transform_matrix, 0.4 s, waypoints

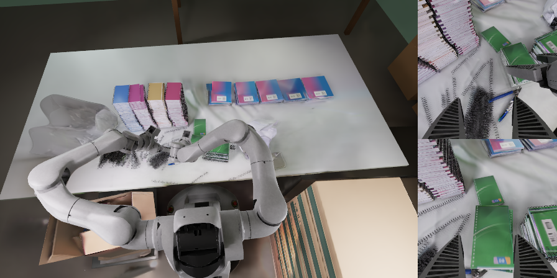R 532 31 95, 51 -16 -84, -31 -95 -1, 96. L 515 187 153, 36 -30 -88, -62 -78 1, 94. Camera -99 -31 1310, 48 -3 -88, -9 -100 -1
right matrix: 0.800 -0.312 0.513 0.532 -0.270 -0.950 -0.157 0.031 0.536 -0.013 -0.844 0.095; gripper: 0.096
left matrix: 0.692 -0.623 0.363 0.515 -0.548 -0.782 -0.297 0.187 0.469 0.006 -0.883 0.153; gripper: 0.094

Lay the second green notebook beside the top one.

right matrix: 0.786 -0.328 0.525 0.538 -0.273 -0.945 -0.182 0.020 0.555 -0.001 -0.832 0.090
left matrix: 0.692 -0.623 0.364 0.515 -0.548 -0.782 -0.296 0.187 0.469 0.005 -0.883 0.153; gripper: 0.096
